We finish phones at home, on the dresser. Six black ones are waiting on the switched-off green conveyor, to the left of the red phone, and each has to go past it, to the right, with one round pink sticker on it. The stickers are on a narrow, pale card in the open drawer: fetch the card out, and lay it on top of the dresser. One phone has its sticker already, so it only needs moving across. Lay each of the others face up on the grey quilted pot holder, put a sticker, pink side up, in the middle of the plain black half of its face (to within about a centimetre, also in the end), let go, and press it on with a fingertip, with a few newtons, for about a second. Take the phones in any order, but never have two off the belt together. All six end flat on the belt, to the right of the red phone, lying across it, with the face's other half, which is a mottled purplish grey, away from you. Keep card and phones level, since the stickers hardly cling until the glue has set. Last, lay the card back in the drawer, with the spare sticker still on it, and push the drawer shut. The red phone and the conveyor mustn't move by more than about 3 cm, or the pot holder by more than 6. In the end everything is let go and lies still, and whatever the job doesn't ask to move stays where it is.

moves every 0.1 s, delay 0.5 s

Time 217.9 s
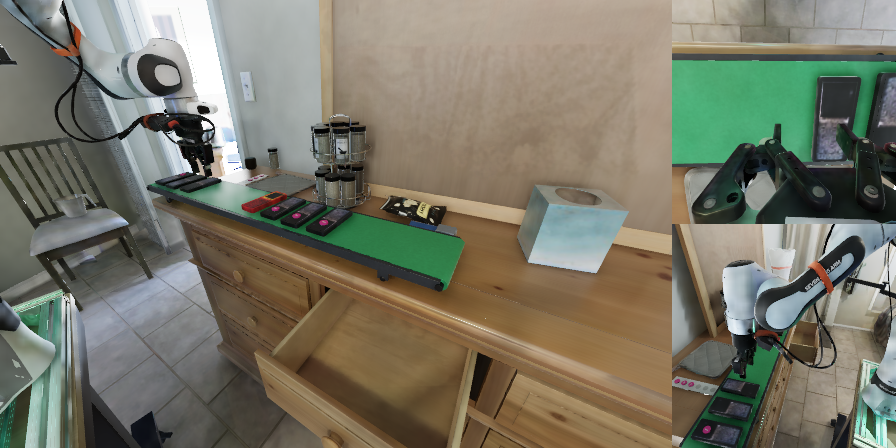C528 R387563457499600502416499554062e360449348

R499505510
R501505509499500499505
R502505508499500499505
R503506507
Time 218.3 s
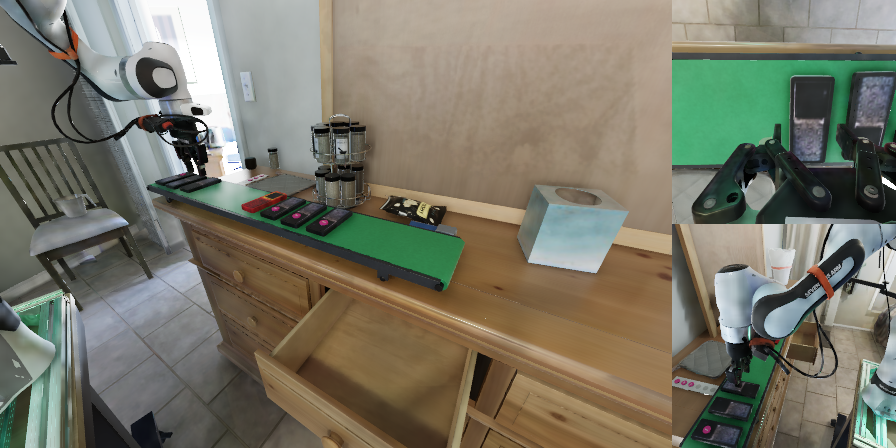C528 R381565461499600501416499554062e361451352

R503507507
R503505507
R503503506
R504500506
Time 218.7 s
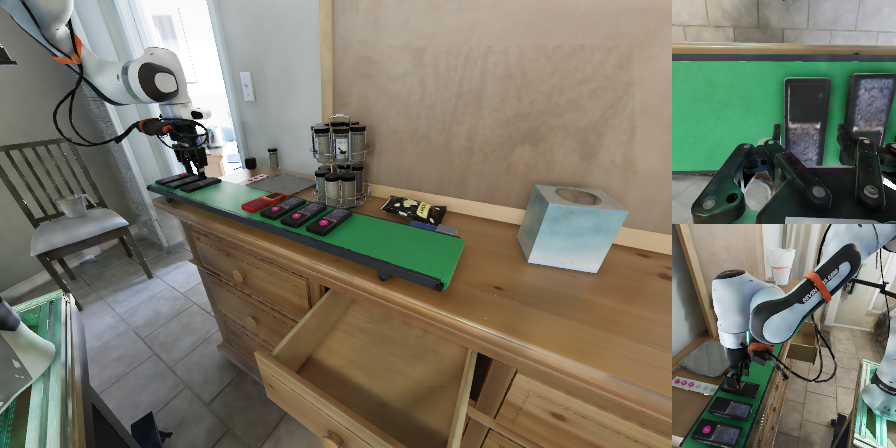C528 R380567462499600500416499554065e361452353

R504499506
R504498505
R504498505
R503498505
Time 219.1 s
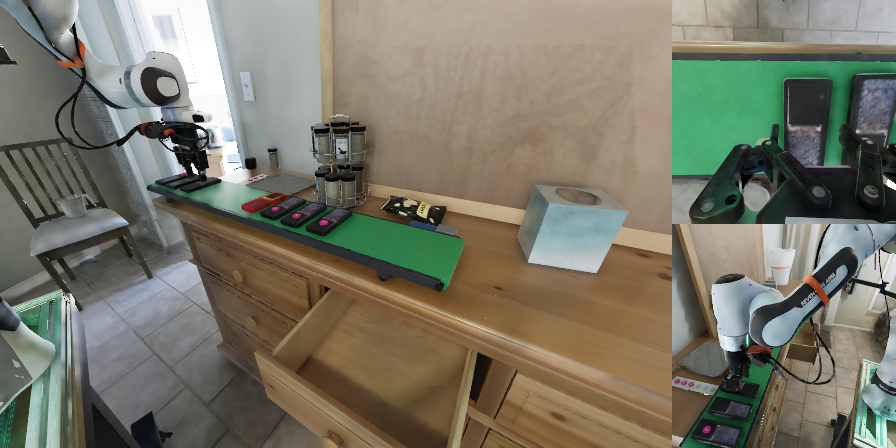C528 R379569462499600500416499554067e362452354

R502499503
hold
hold
R501500497
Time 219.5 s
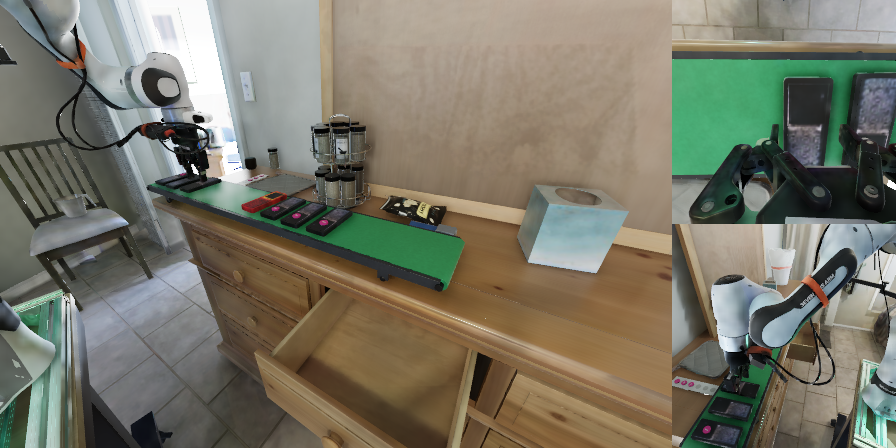C528 R380569462499600500416499554067e362452355

R501499497
R500499497
R500499498
hold
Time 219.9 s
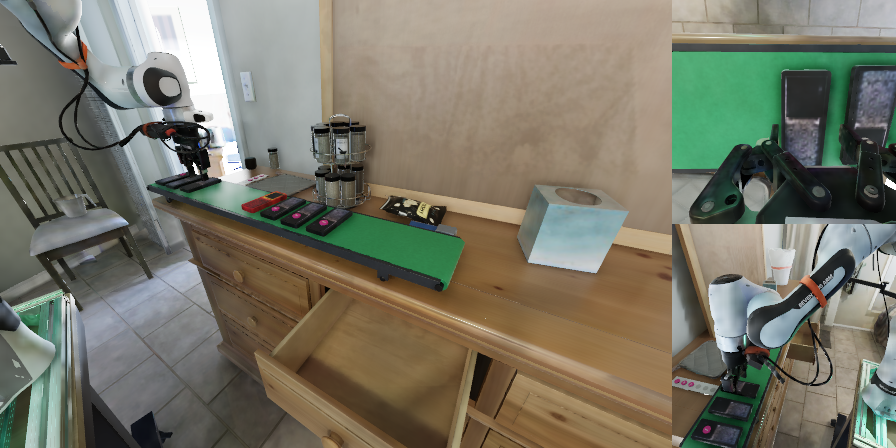C528 R380569464500600501416499554067e363453356

hold
hold
R500502499
R499505498
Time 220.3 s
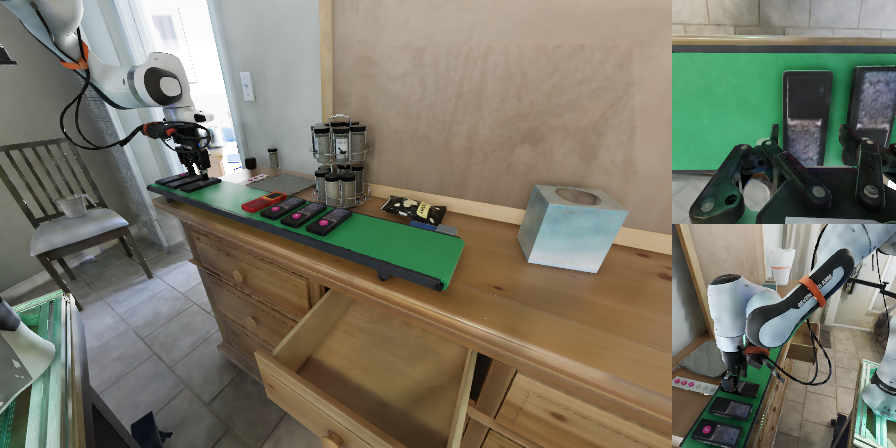C528 R380569464500600500416500554067e363453356

R499507498
R499509498
R499511498
R499512499
R499512499
R499511500
R500509501
R500507501
R500506502
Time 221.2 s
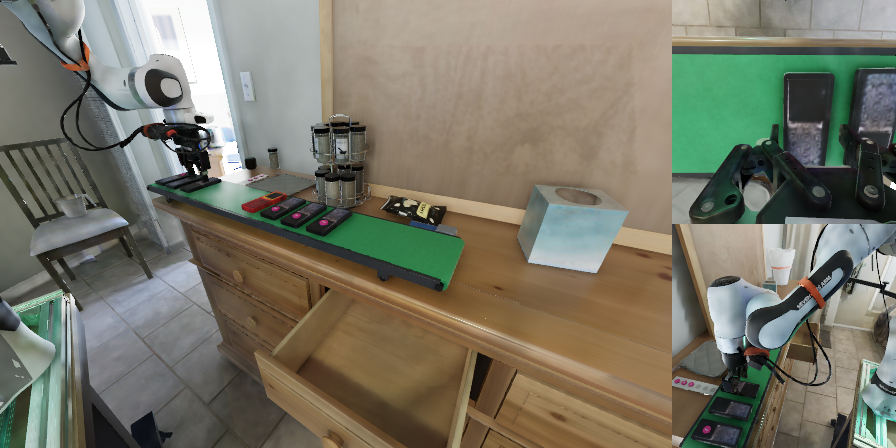C528 R380571463500600499416500554067e363453357

R500505502
R499505502
R499505502
R499504501
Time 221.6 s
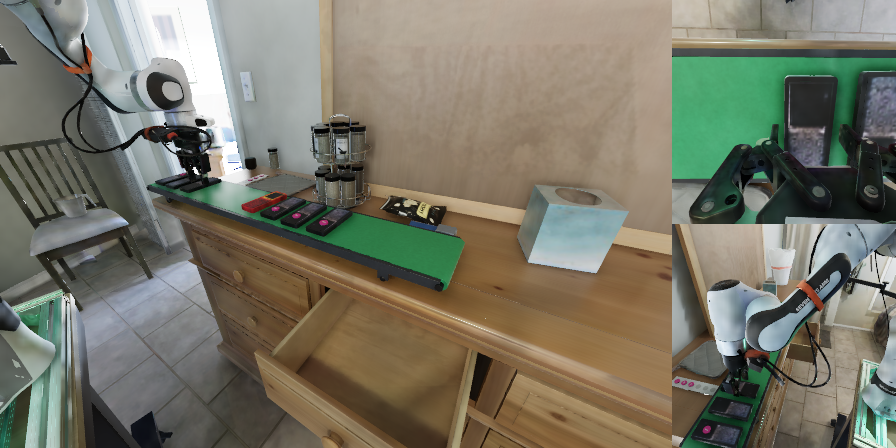C528 R380573462499600497416501554067e363454357

R500503500
hold
hold
hold
